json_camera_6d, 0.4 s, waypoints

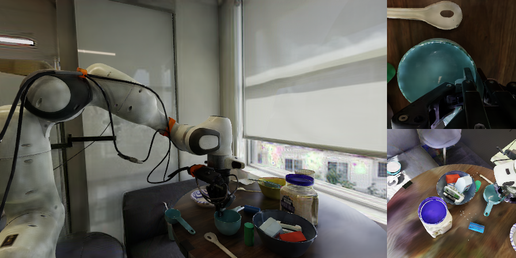R 95 302 681, 1 100 6, -56 -5 83, 10. Camera 397, -2 -100 -6
{"arm": {"position": [0.095, 0.302, 0.681], "rotation": [-0.828, 0.043, -0.559, -0.561, -0.047, 0.827], "gripper": 0.010}}

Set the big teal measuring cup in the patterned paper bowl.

{"arm": {"position": [0.093, 0.300, 0.681], "rotation": [-0.828, 0.046, -0.559, -0.561, -0.047, 0.827], "gripper": 0.000}}
